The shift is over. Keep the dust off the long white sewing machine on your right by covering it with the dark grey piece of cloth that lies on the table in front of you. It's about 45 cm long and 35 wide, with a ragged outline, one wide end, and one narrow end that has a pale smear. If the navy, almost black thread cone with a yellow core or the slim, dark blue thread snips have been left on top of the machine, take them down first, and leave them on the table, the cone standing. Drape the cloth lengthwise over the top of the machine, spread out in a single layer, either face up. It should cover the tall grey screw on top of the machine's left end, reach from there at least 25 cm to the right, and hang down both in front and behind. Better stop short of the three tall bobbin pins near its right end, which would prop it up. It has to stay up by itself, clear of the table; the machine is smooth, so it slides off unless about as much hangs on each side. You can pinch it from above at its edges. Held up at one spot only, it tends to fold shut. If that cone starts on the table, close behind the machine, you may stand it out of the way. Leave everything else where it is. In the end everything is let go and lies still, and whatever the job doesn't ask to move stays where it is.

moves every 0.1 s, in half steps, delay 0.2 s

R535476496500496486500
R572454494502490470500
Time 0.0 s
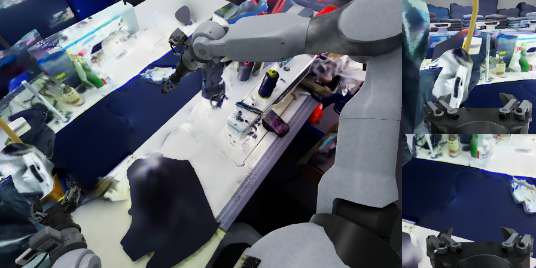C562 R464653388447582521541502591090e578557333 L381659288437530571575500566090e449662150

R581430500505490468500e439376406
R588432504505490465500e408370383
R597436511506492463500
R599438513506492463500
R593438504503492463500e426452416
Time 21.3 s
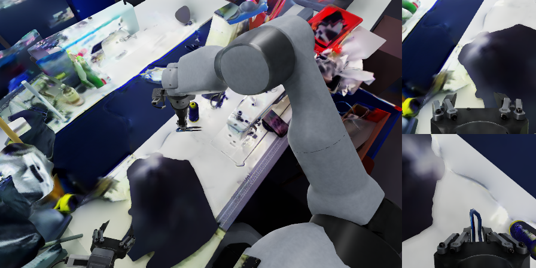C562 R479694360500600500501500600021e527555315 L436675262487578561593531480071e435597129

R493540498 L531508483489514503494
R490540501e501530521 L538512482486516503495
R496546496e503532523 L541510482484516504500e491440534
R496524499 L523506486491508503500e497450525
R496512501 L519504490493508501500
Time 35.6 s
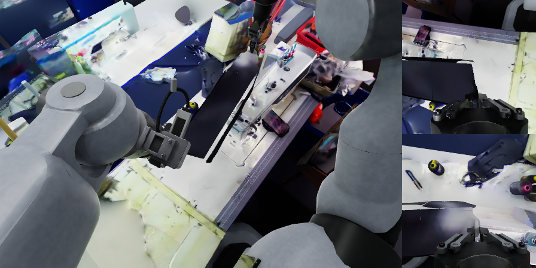C562 R545620398504600505553493585009e553532305 L486619302524593529459536416010e453534193

R558502528501508496491 L528498548504508496491e485524545
R570504532501510499491 L537498556504508496491
R548504520500506500491 L524496539504506499491
R545502523501506499491e501518524 L525496540504506499491
R553504532500506497491e500524531 L532498550503506497491e494528551
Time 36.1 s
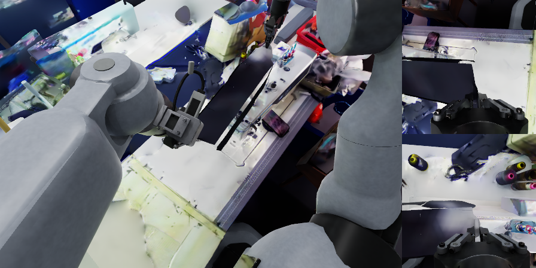C562 R558621404506600507558491581009e554534309 L493620312528591529454540420010e452538203

R569508536499508496491 L540500559503506497491e492536561
R546506525 L528496540
R544510513499502499491 L535502522
R555520508497502497491 L548510515503502500491
R575532505496504496491e514520526 L563518514e502518534
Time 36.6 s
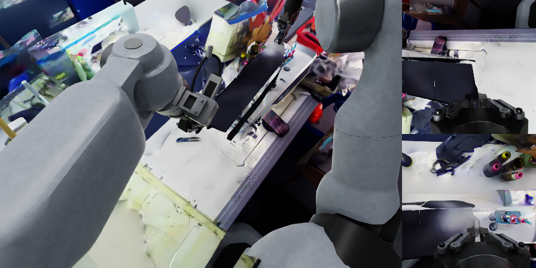C562 R571622411508599506562490578009e557540317 L502620322531590530451542424010e452543215

R547522502e501518518 L539510509e491524525
R540530498497502497491 L535520502
R544544494 L537530501500502500492
R550552488497504500491 L540536498
R537552486501504504491 L524536499501500507492e496520518
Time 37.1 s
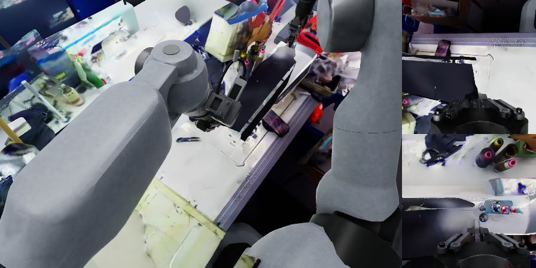C562 R584628412511599505563489577009e560542320 L513625325531590530450543425010e453546221

R524554488507504510491 L511540500506498511492e493520515
R520558483510504513491 L510542496505498514492
R516552482508502514491 L503534497505498514491
R510540482507502513491 L499526499504498513492e500506508
R506524489504502507491e501496496 L494512503504498507492e490516507
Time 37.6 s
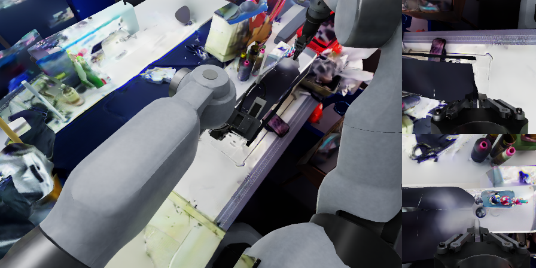C562 R592639410506599509566489575009e566540319 L519633325525591532447541426010e454548225

R506520489503500506491e496498499 L500512500504498504491
R506520492503500506491 L499510501504498504491
R506520489503502506491 L499510501503498506491
R504520490503502506491 L496508504503496506491e494514508
R504518490503500506491 L496508504506496506491e489518508
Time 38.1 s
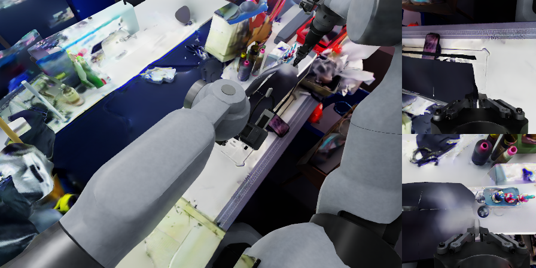C562 R594646408499599515567490574009e570538317 L519639324518592535444539427010e454550227

R504518490503500506491 L500508503503498503491
R504518490503502506491 L500506503503498503491
R503516492 L497504506
R503512492 L497500506e491512503
R500506494 L496498507e491512503
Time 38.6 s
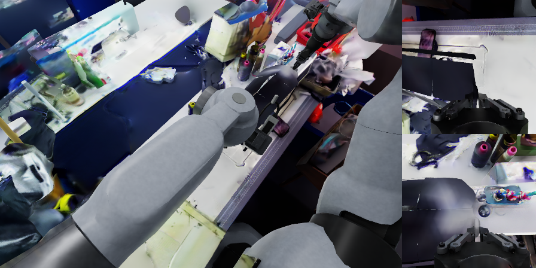C562 R594649408495598519568489573009e573537316 L519641324513592537443537427010e454552229

R500504494 L497496506
R500504494 L497496506
R500504494 L497496506
R499504496 L497496506
R500504497 L499496504
L499498504
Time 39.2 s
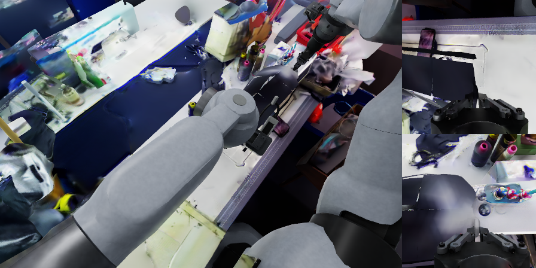C562 R595650407495598519568490573009e573537316 L519642324513592537443538427010e453553229

hold
hold
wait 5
R499500499500500500521 L500500500501500501521
R499500499500500500521 L500500500501500501521
R497500500500500500518 L504500496500502500517
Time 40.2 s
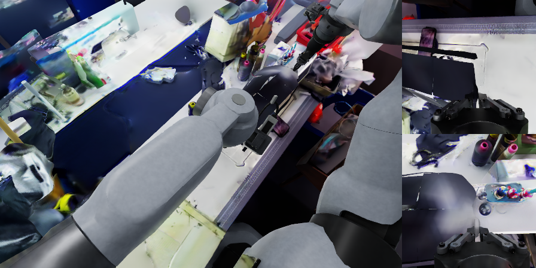C562 R595650407494598519568490573009e573537316 L519641324513592538444538426010e453553229

R493498501501498501506 L506500494500502500505
R493498501 L504500496
R496498501 L504500499
R496498501
R497454500497498497516 L483464477500502497516
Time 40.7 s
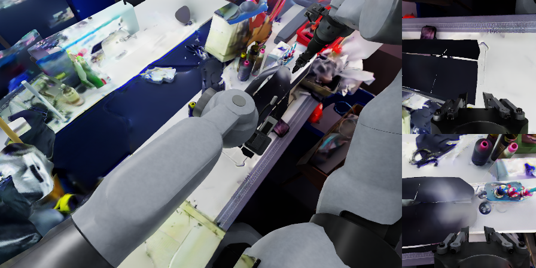C562 R595651407495598519568490573029e573537316 L518641324512592538444538427030e452552228

R499408501494498494516 L464430454503502494516
R503380511499496493527 L448408447507502493526
R506384509499496493519 L454414441506504494518e446498410
R506430506500498494512 L474450464503502497511e468506450
R503474509 L494484489
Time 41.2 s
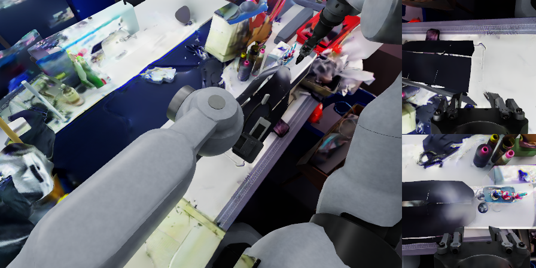C562 R594637406497599515566491574048e571535313 L512630317516590540444542428049e447550217

L504506496
R504502499 L501504499
R504502499
R504502499
hold
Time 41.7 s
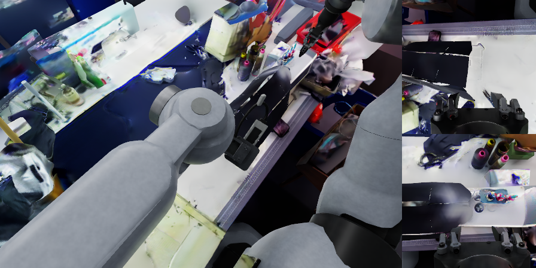C562 R595628407499599515565489575059e569534312 L509624313517590541444543429060e443551211

hold
hold
hold
hold
hold
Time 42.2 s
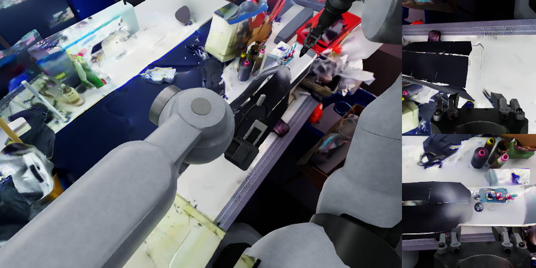C562 R595628407499599515565489575059e569534312 L509624313517590541444543429060e443551211

hold
hold
hold
hold
hold
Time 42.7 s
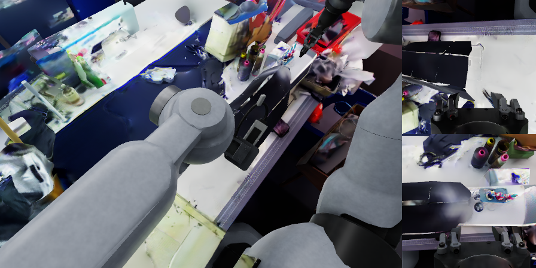C562 R595628407499599515565489575059e569534312 L509624313517590541444543429060e443551211

hold
hold
hold
